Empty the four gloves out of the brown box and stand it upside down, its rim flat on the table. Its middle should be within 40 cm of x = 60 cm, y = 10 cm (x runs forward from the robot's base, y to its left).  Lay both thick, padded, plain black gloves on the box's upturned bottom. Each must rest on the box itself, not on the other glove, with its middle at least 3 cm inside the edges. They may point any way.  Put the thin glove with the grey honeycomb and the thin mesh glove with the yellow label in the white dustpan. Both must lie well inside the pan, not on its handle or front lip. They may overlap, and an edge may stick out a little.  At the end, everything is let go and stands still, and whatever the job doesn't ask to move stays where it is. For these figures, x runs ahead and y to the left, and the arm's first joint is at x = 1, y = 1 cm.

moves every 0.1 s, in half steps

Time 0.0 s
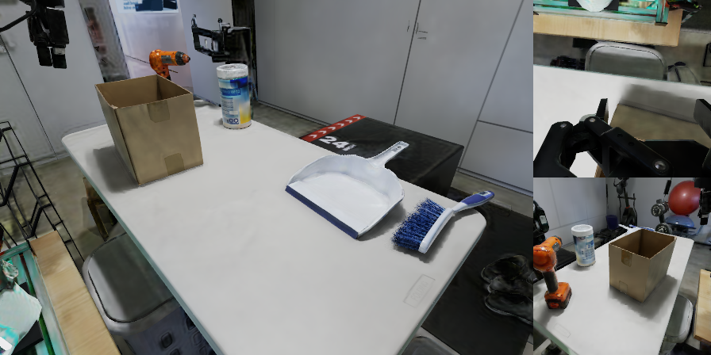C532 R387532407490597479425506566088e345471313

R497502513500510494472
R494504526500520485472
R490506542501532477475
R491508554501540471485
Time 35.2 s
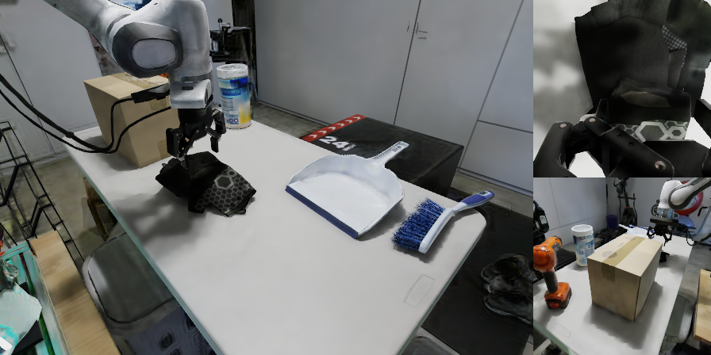C532 R456587405493599511566496575089e377467334

R559500465484500496500
R548500468487500497500
R538500472487500499500
R529500474490502500500
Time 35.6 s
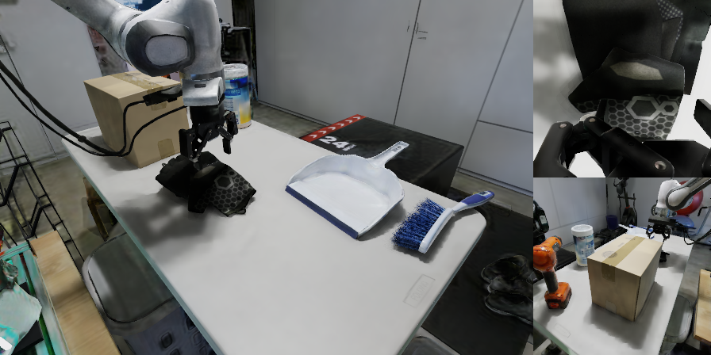C532 R465587402498600505565497576089e379468337

R523500476490502500500
R519500477492502500500
R517500477492502500500
R517500477492502502500
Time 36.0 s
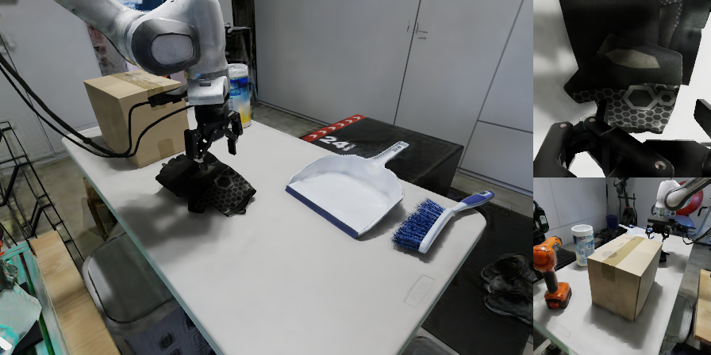C532 R468587401500600503564498576089e381468338

R519500477492502502500
R515500478494502501500
R509500479494502501500
R502500483495502503500
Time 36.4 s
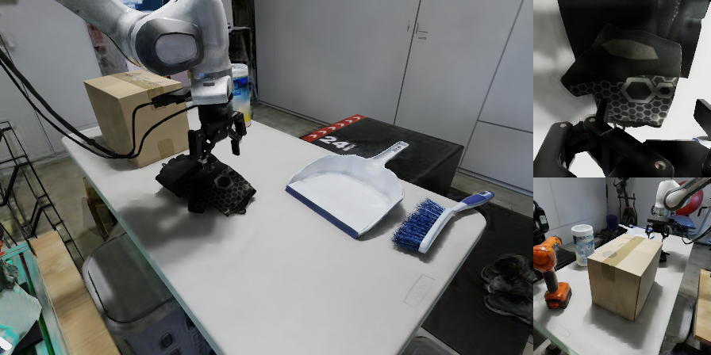C532 R470587400501600502564498576089e381468339

R500498484
R499498486
R498498484
R499500486
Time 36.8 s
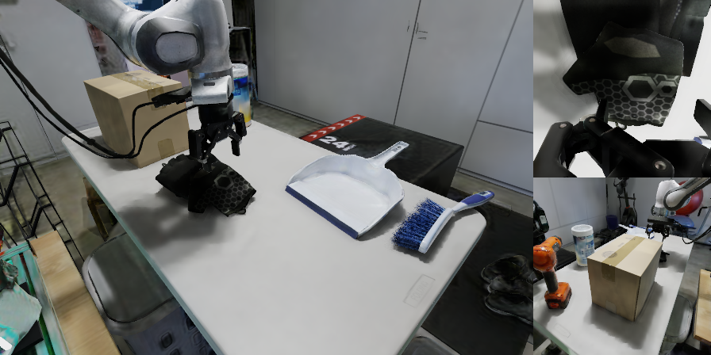C532 R470587399501600501565499576089e381468339

R500500490
R499500494
hold
hold
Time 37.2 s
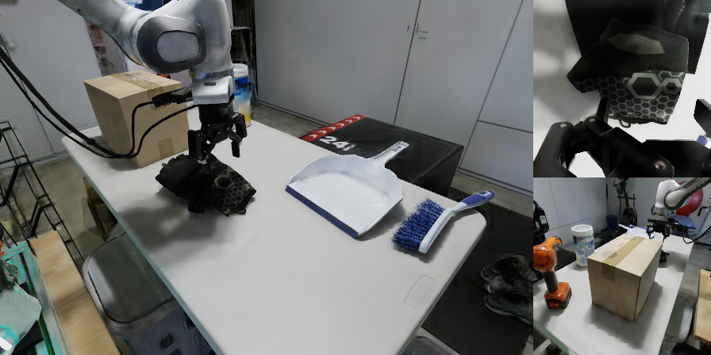C532 R470587398500600500565500576089e382468339

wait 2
R500506502
R500512502
R500518502500502500500
R500520502
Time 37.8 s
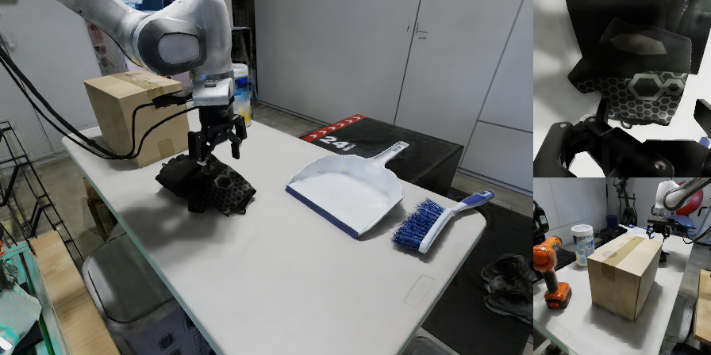C532 R470588397499600499565501576089e382468339

R501522504
R501520504503504497500
R503522505503504497500
R504522507505504497500
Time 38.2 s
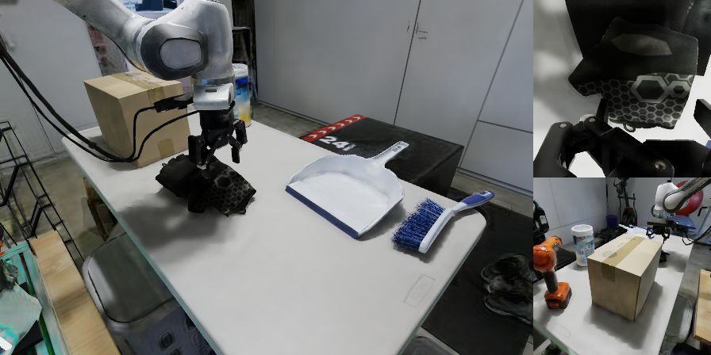C532 R470591397498600497566503575089e383469341

R504524507505504497500
R502526508505504497500
R502528508507504496500
R500526506507504496500
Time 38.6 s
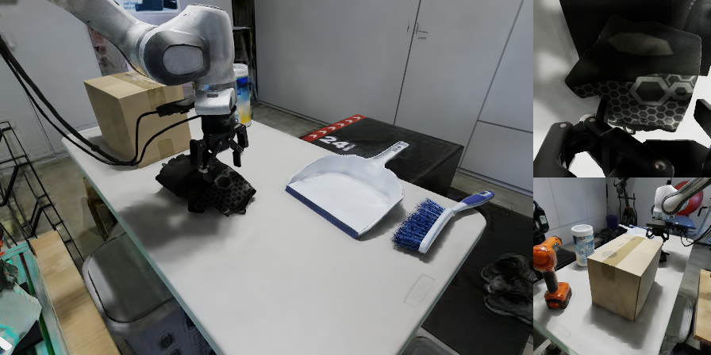C532 R470593397498600497567504574089e384469342

R500526506507504496500
R498526507508504498500
R498526507508502498500
R498526509508502498500
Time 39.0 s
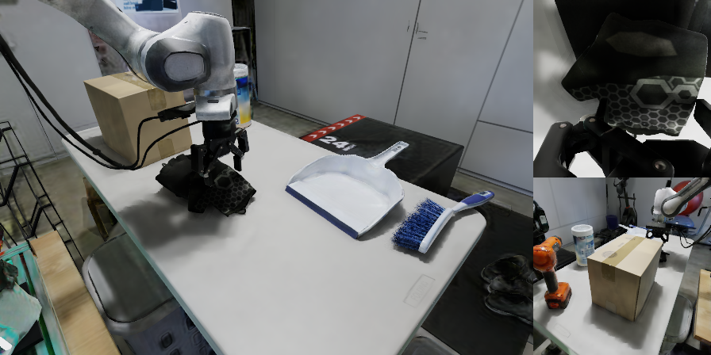C532 R470596396499600496568504574089e385470344

R498528509510502498500
R496526509510502498500
R496526509510502498500
R496526509510502498500
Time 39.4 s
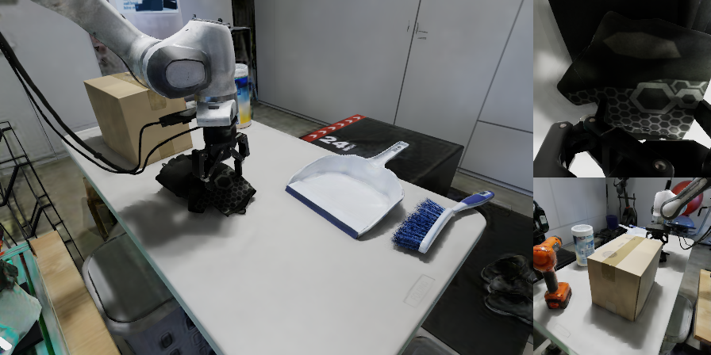C532 R471599396499600496568504573089e386470345

R496526509510502498500
R496526509508500498500
R496526507508500498500
R496524509508500498500
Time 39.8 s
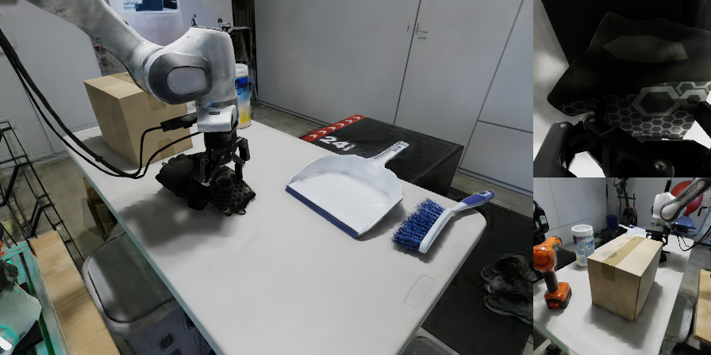C532 R471602396499600496568504573089e387471346

R496526509510500498500
R494526510510500498500
R494526510510500498500
R494528510510500500500
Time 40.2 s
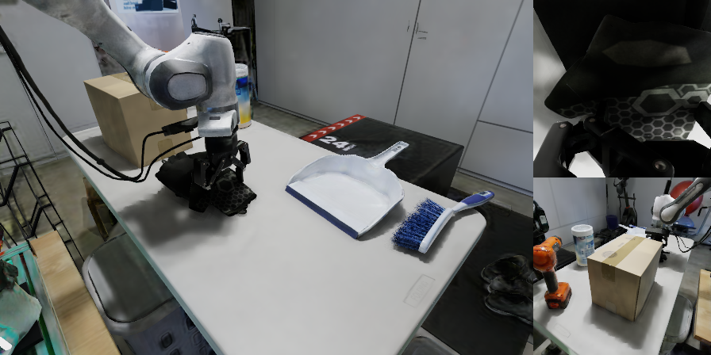C532 R471604396499600496569503572089e388471348

R494530510508498500500
R494528508508498500500
R494522508508496498500
R494518508508496498500
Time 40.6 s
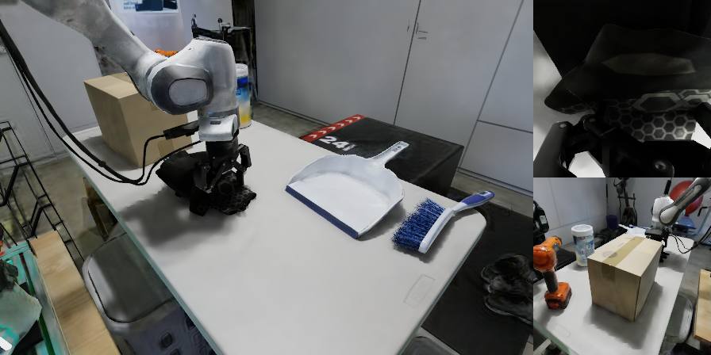C532 R471606396499600496570503572089e389472349

R492514508508496498500
R492514508508496500500
R492512508508496500500
R492512508508496500500
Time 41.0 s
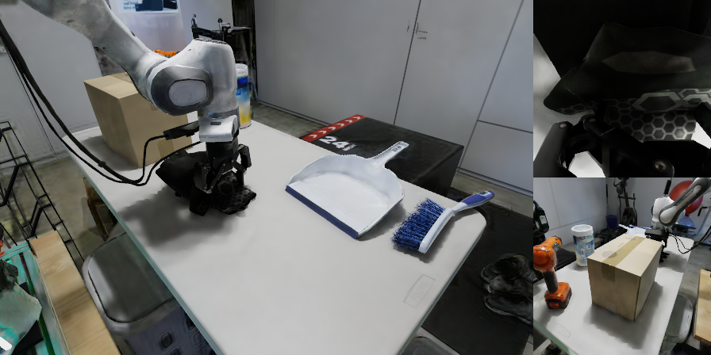C532 R471607397499600497569503572089e390472349

R491512506508498498500
R493510504
R500500500500500500500
R500500500
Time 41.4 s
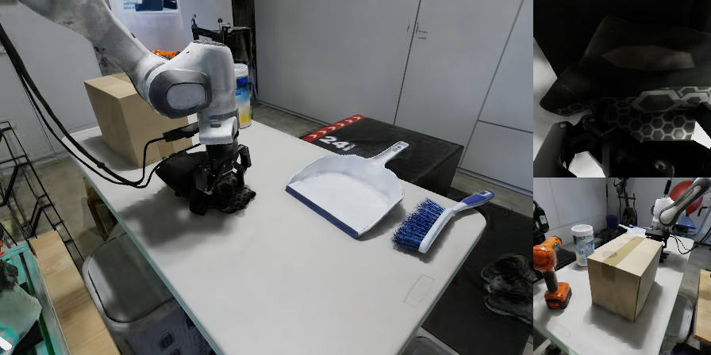C532 R471607397500600499568501573089e389472349

R500498500
R500496500
R500494498
R500494498
R500494498
R494496500500500500460
R490496500502500501460
R490496500502500501460
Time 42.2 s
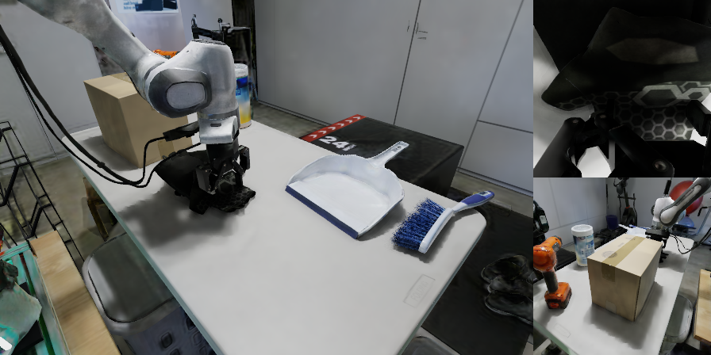C532 R472607397501600499568500573073e389472349

R488500501500500502460
R488502501500500502460
R488502501500500502460
R488492501500500502460
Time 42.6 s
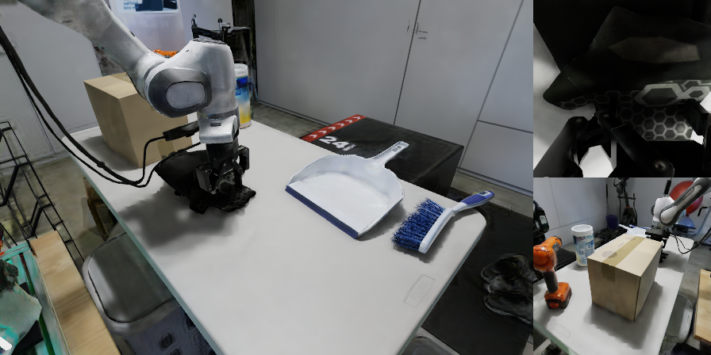C532 R472606397501600500568500573071e389472348

R488482501
R488460501
R488438501
R487408499
R487384497
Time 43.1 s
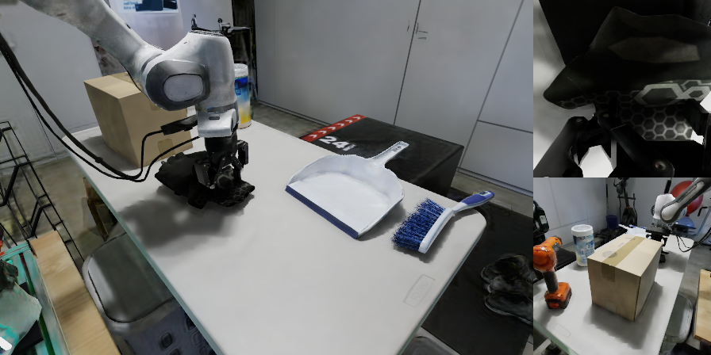C532 R471601398500600501568499573071e387471346

R491366496
R494356491
R495388489
R497424486496504499490
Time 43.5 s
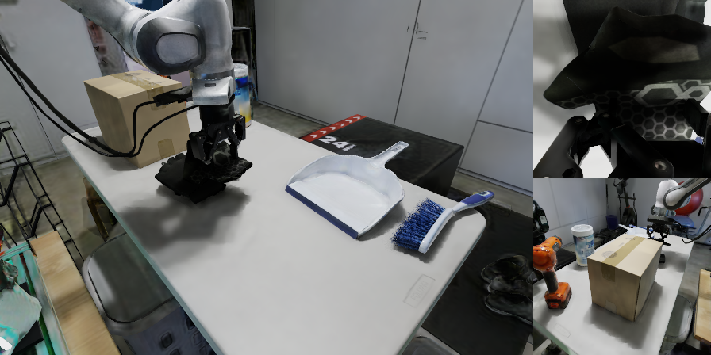C532 R470586399500600503567498574071e381468338

R497458486494504500490
R499478486492506500490
R499484486492506500490
R500484485492506500490
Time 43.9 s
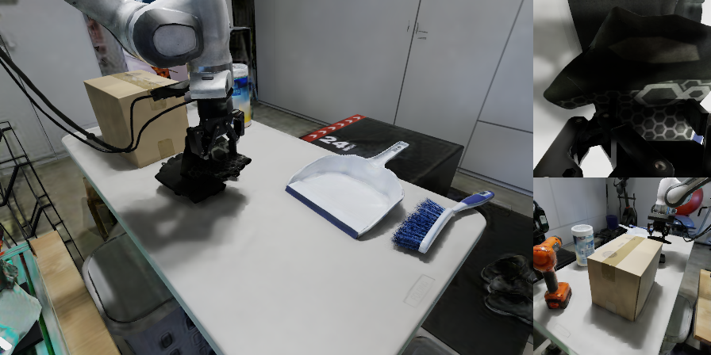C532 R470584398500600502568499574071e380468337

R501484489494504500490
R501484496
R500488498
R500492500
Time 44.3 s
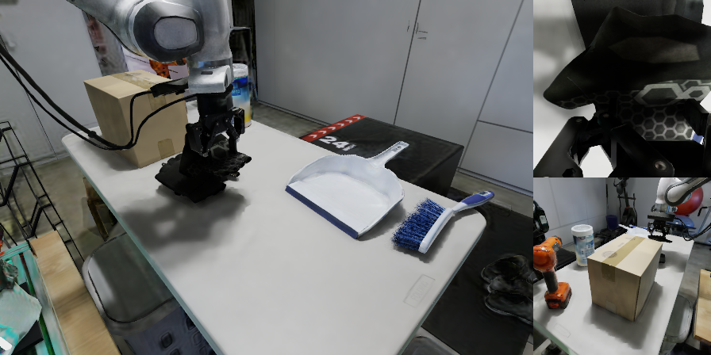C532 R470582398500600500569500573071e380468336

hold
hold
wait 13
R529500499
R560498500500502500490
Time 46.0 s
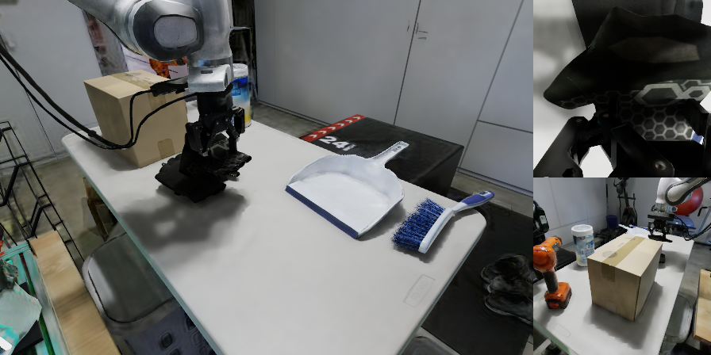C532 R471582397500600500569500572071e380468337

R570496501
R588494505500502500490
R595496509500504502490
R604494511
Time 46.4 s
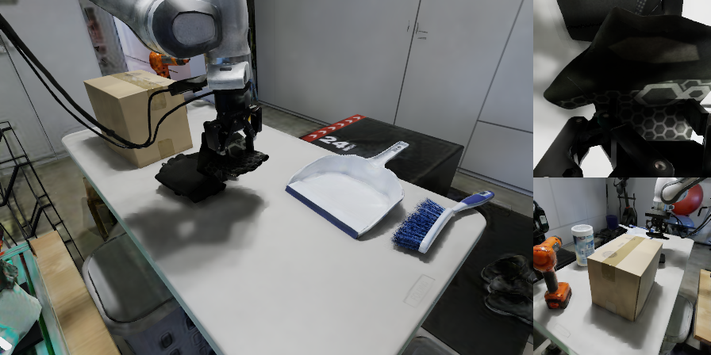C532 R482581396502600499571500571071e385469341

R583496512
R585496512503502505490
R588496513503504505490
R600494514503504505490
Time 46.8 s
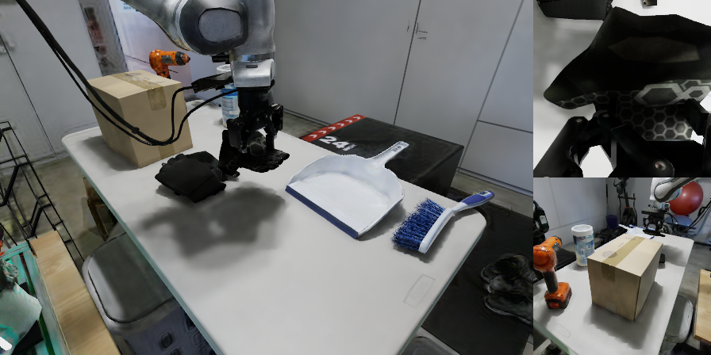C532 R492580396502600498572500570071e391472347

R583494512
R588496513
R590498515503502503490
R600494514
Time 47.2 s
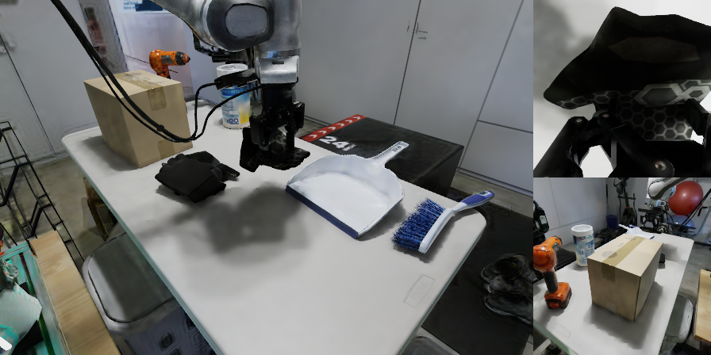C532 R505579396501600498574500568071e398477353

R584496514
R588498513503502503490
R592498514505504503490
R603496516505504503490
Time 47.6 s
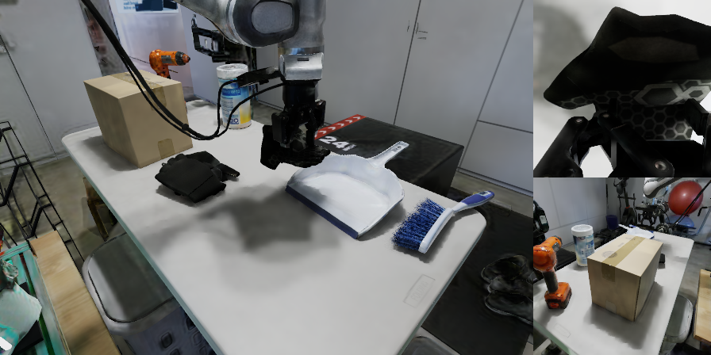C532 R516578396502600498575500566071e406482358

R586496514505502503490
R590498513505502503490
R595500516505502505490
R605498517505502505490
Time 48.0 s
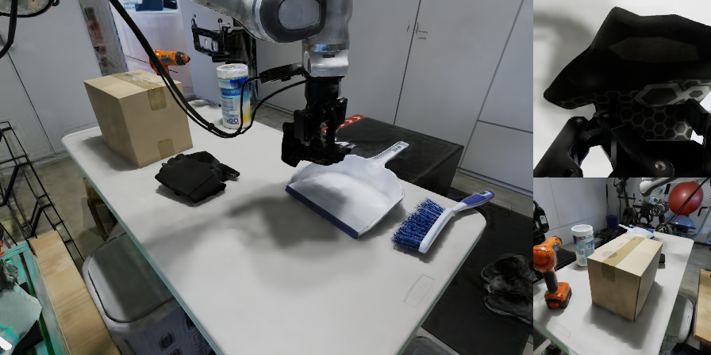C532 R528577396501600497577501564071e414490361

R588500515505500503490
R590518515505500503490
R591534517505500503490
R593540518507502502490
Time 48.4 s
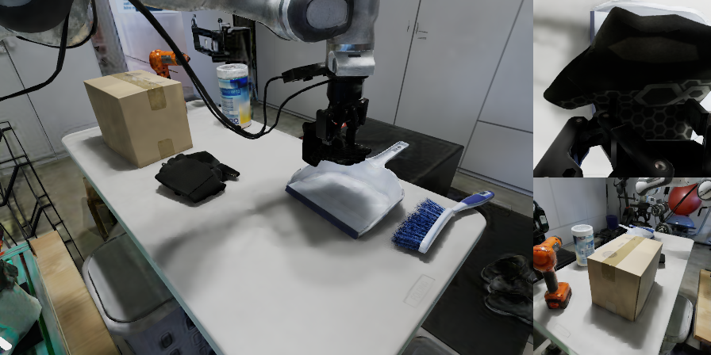C532 R539578396501600496578502563071e424501363

R581564517507502502490
R566578517507502502490
R548576517507502502490
R531568517509502502490
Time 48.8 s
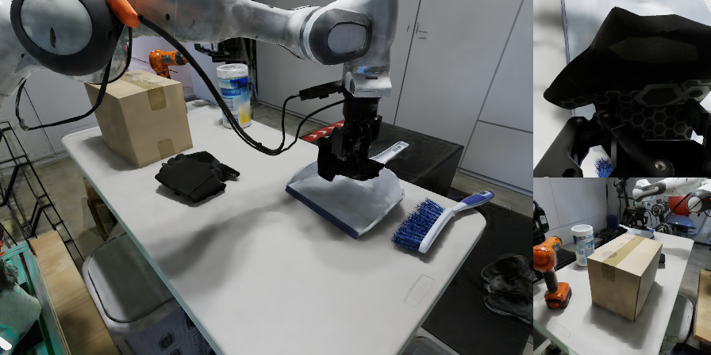C532 R547589396500600496578503562071e432513364

R519556518509502502490e524538490
R515544517510504500490
R516534515510504498490
R518520506507504496490
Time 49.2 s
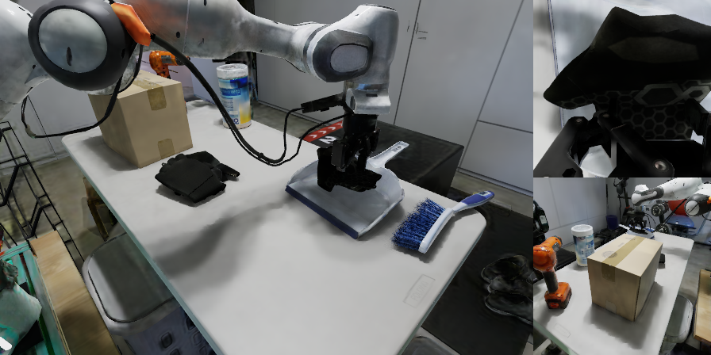C532 R547595397498600497578503562071e434518364

R516518504505504497490
R516520504505504497490
R516522504505504497490
R516524504505504497490
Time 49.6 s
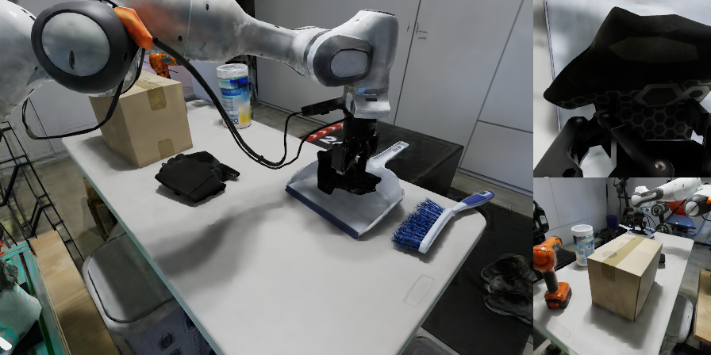C532 R547598397498600497578503562071e434519364

R514526505505504497490
R514524505505504497490
R513518503505504497490
R513512503505504497490
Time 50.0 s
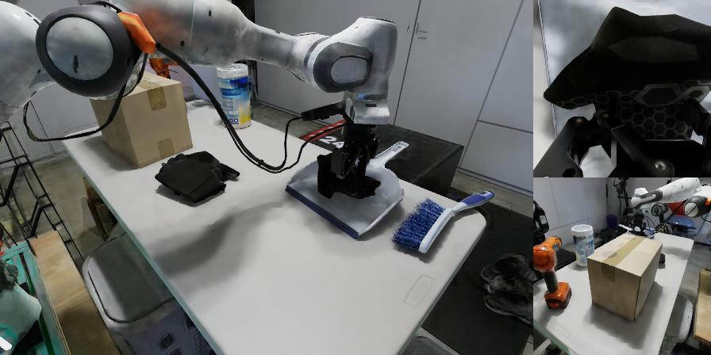C532 R547600397498600497578504562071e435520364

R513508503507504496490
R511506503507504496490
R511506503505504497490
R509506504505504497490
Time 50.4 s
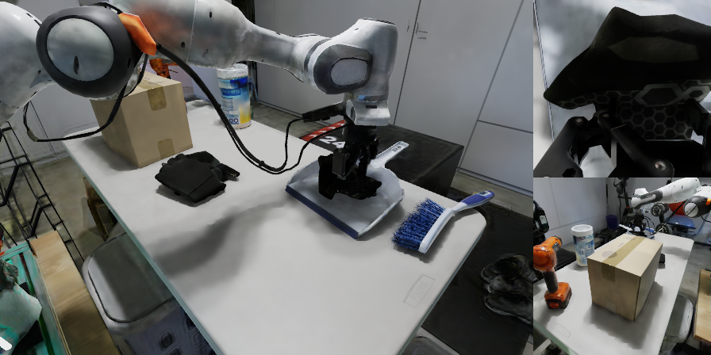C532 R548601398499600498578502562071e435520364

R507504502505504497490
R504502501
hold
R496496499
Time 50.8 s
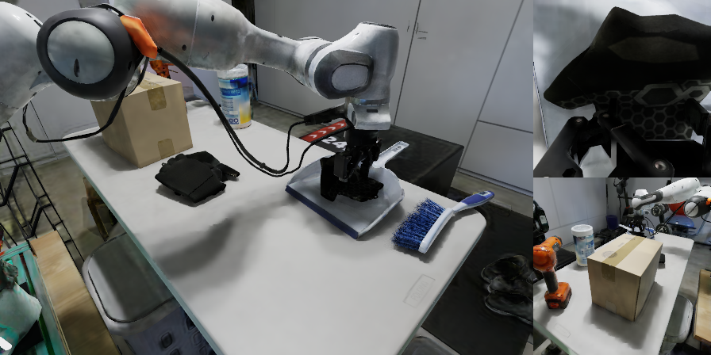C532 R549602398500600500579500561071e435520363

R496492499
R496492499
R496494499
R496498499
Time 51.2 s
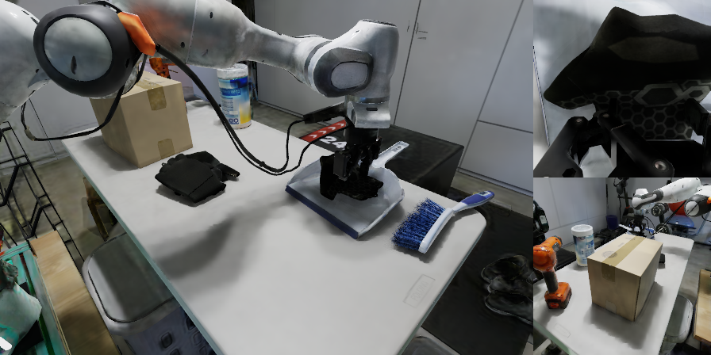C532 R549601398500600500579500561071e435519363

hold
hold
hold
hold
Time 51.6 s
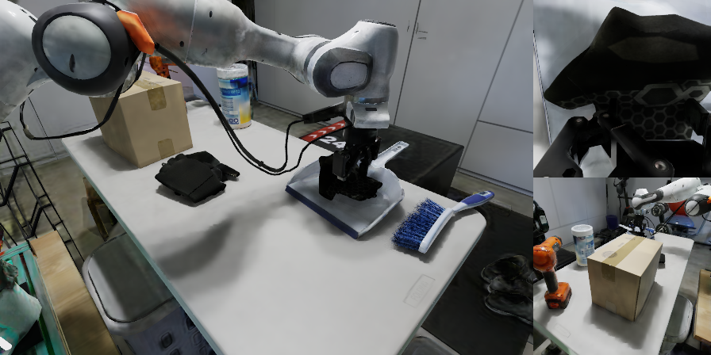C532 R548601398500600500579500561071e435518363

hold
hold
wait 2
R501500498498500500519
R501500498498500500519
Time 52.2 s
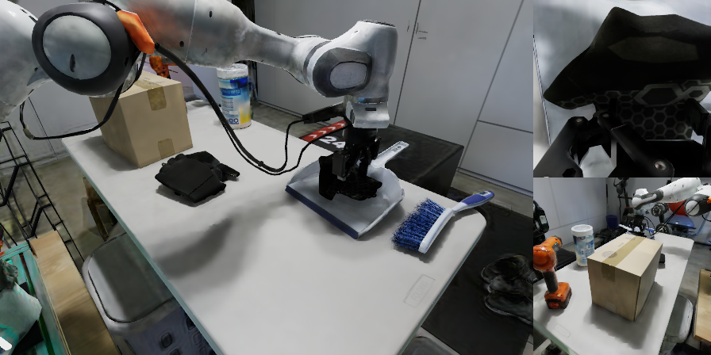C532 R549601398500600500579500561074e435518363

R502500500500500500519
R502500500500500500512
hold
hold
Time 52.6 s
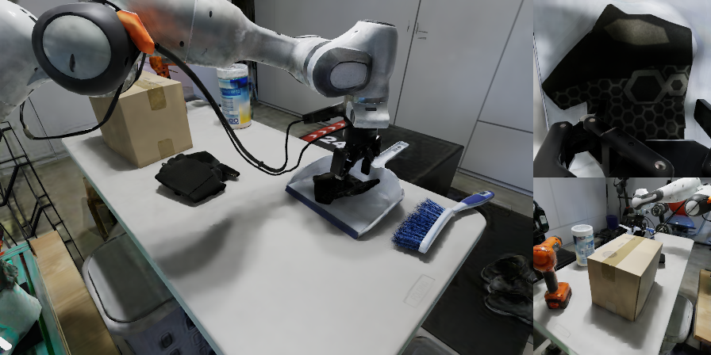C532 R549601398500600500579500561089e435518363

hold
hold
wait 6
R500476502
R500452502
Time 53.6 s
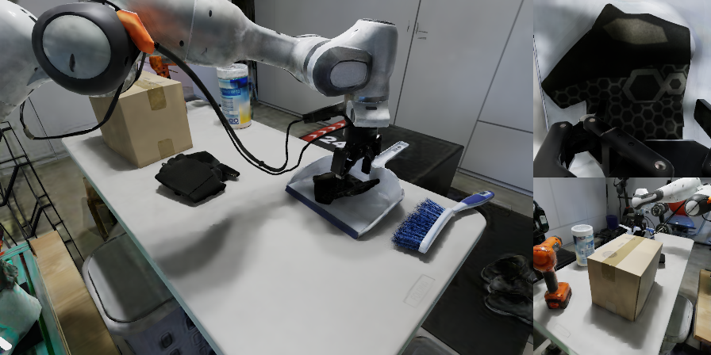C532 R549600398501600500579499561089e435518363

R498414500
R492382500501498504500
R459372502501496504500
R428374501501492504500
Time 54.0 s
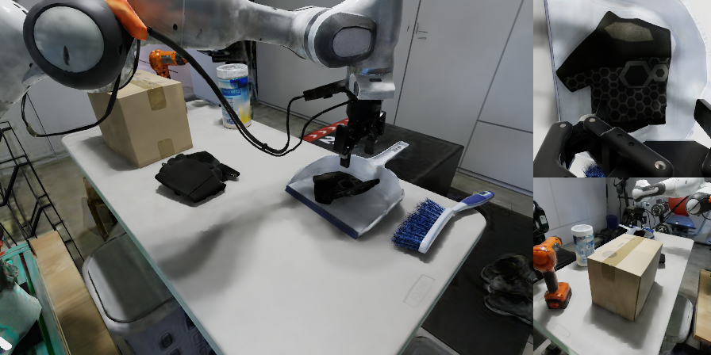C532 R549585399502600500578498562089e433515363

R400416502499492504500
R376458500498490507500
R364492499498488507500
R391510494499490504500
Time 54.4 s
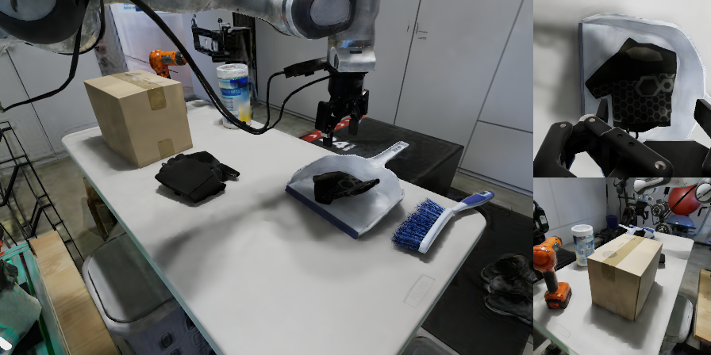C532 R537576402500600500577500564089e424501363

R390516490500490502500
R390516488500490502500
R382514490500488500500
R399508492500490500500
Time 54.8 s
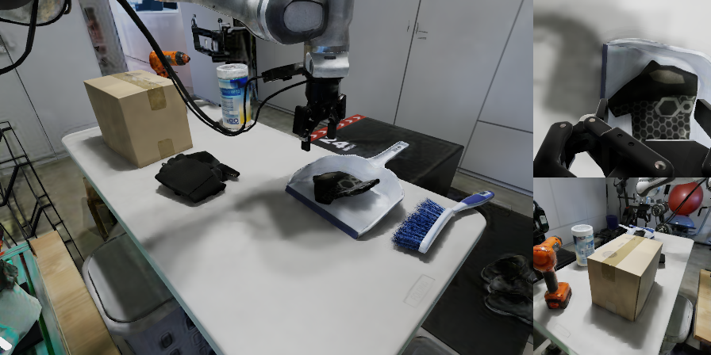C532 R525579402499600499575501566089e415491362

R393506494502490500500
R391506494502490500500
R383508494501490498500
R402506494501492498500
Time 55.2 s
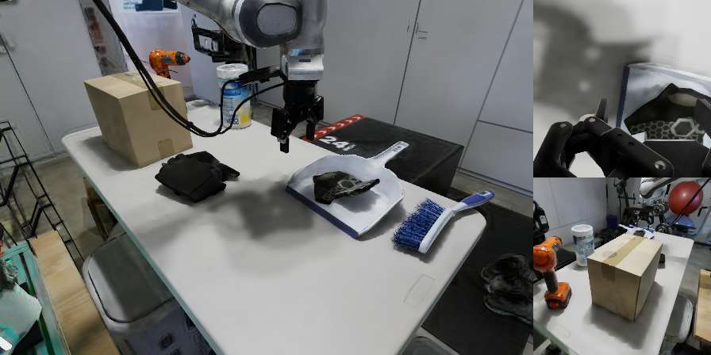C532 R513580403499600499572502569089e406483359

R398506497501492498500
R394506497501492498500
R386508499501492498500
R405506499501492498500
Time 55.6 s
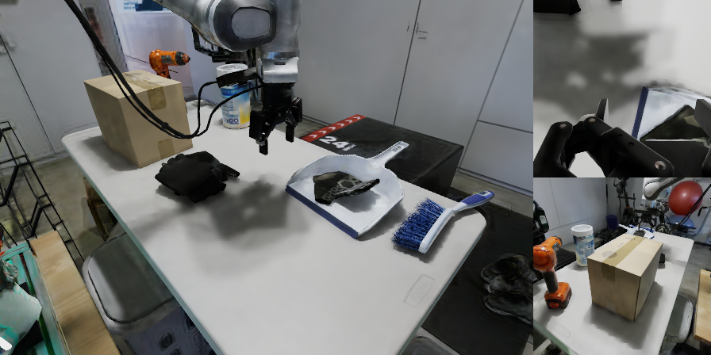C532 R501581404498600499570502572089e399478356

R401506500501492498500
R397506501501492498500
R387508501501492496500
R405504501501492496500
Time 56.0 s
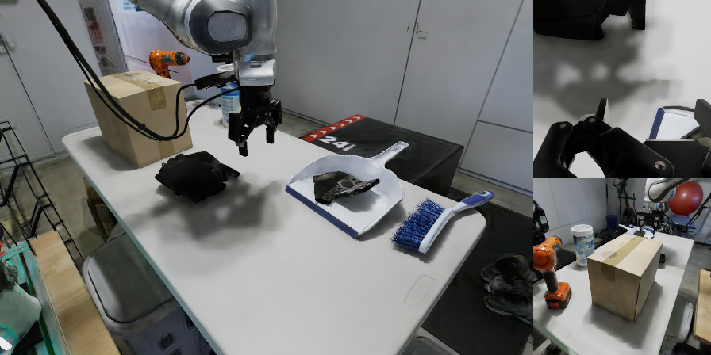C532 R489582405498600499568502574089e393474351

R402504502503492495500
R399504500503492495500
R391506500503492495500
R407504498501492496500
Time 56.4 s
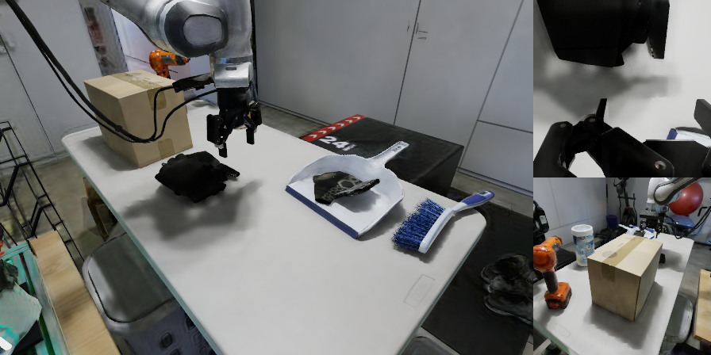C532 R477583406498600499566502575089e387471346

R403504499503492495500
R401504500503492495500
R399506500503492495500
R399506500501490496500
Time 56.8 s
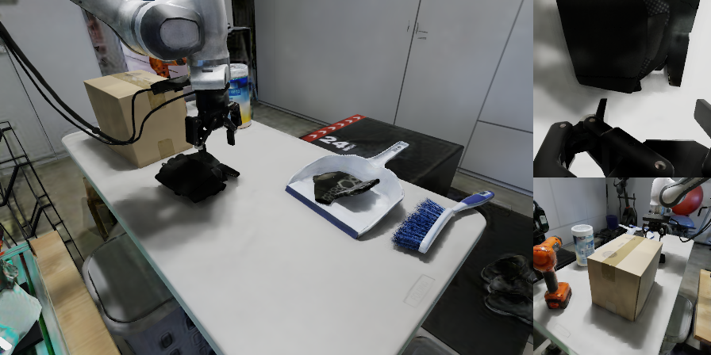C532 R465584408498600499563502577089e381468341

R407506500503492495500
R419504498503492495500
R433504496503494495500
R445504495501496496500
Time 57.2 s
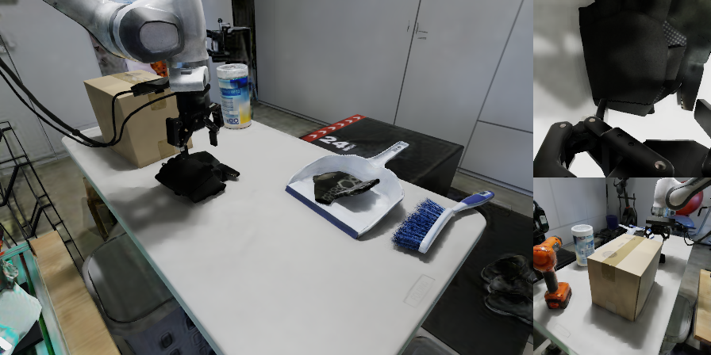C532 R455584409498600499561502579089e377467336

R453502495501496496500
R460502496501496496500
R464502497503496495500
R468504496503498495500
